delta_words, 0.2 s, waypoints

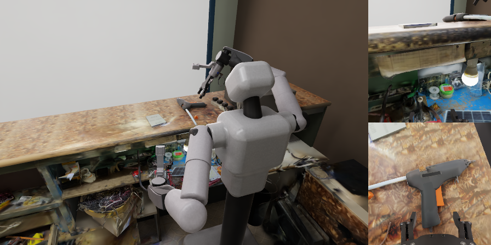R 101 536 1275, -48 87 -5, -7 2 100, 70. L -116 779 916, -5 26 96, 100 1 5, 70. Camera 961, 0 50 86, 100 0 0

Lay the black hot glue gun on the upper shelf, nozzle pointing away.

done
